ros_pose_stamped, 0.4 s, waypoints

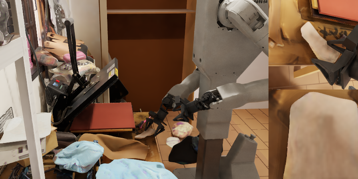R 416 85 29, 59 36 -72, 64 -75 14, 69. L 318 253 217, 67 -48 -57, -15 -83 53, 55. Base. Camera 650 1492 819, -9 -93 -34, -100 10 0
right_pose: {position: {x: 0.4156, y: 0.0854, z: 0.0287}, orientation: {x: -0.862, y: -0.344, z: -0.365, w: 0.065}}
right_gripper: {position: 0.0690}
left_pose: {position: {x: 0.3178, y: 0.2530, z: 0.2166}, orientation: {x: 0.884, y: 0.032, z: 0.368, w: 0.285}}
left_gripper: {position: 0.0551}
base: {forward: 0.0000, left: 0.0000, turn_left: 0.000}

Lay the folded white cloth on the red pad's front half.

right_pose: {position: {x: 0.4207, y: 0.0900, z: 0.0194}, orientation: {x: -0.859, y: -0.344, z: -0.374, w: 0.068}}
right_gripper: {position: 0.0704}
left_pose: {position: {x: 0.3177, y: 0.2535, z: 0.2166}, orientation: {x: 0.886, y: 0.031, z: 0.366, w: 0.284}}
left_gripper: {position: 0.0546}
base: {forward: 0.0000, left: 0.0000, turn_left: -0.001}
